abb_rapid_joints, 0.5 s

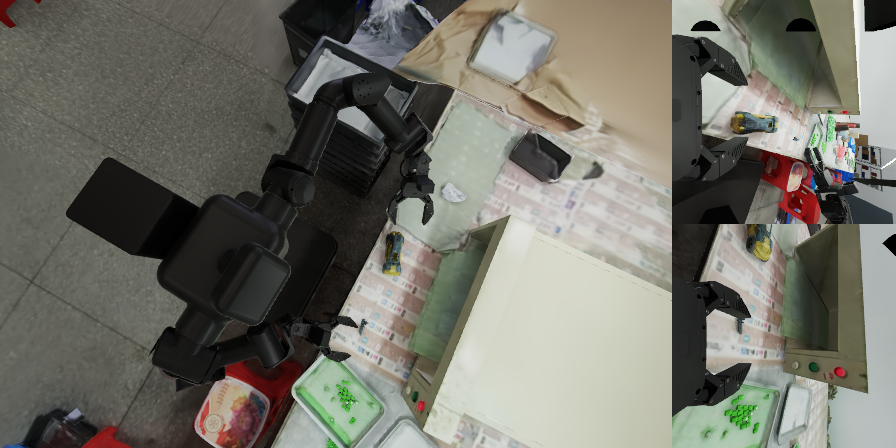R joints 16 -27 34 -141 -33 42 -43, 374 -58 74, 82 20 -54, 24 -97 0, 90. L joints 135 79 97 -97 59 -20 -47, 349 386 114, 38 -69 -62, -87 -49 2, 98. Camera 228 74 1249, -9 16 -98, 87 50 0
T_ROB_R: MoveAbsJ [15.7,-27.4,33.6,-140.6,-32.7,42.5,-42.9], vmax, fine, tool0;
T_ROB_R: g_MoveTo 90.2;
T_ROB_L: MoveAbsJ [134.6,78.6,96.5,-97.3,59.0,-19.8,-46.5], vmax, fine, tool0;
T_ROB_L: g_MoveTo 97.6;

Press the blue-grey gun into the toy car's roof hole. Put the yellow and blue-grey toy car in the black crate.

T_ROB_R: MoveAbsJ [11.4,-21.0,40.9,-134.7,-28.4,42.4,-44.9], vmax, fine, tool0;
T_ROB_R: g_MoveTo 87.6;
T_ROB_L: MoveAbsJ [134.7,81.1,96.7,-98.5,55.1,-22.7,-48.1], vmax, fine, tool0;
T_ROB_L: g_MoveTo 95.6;
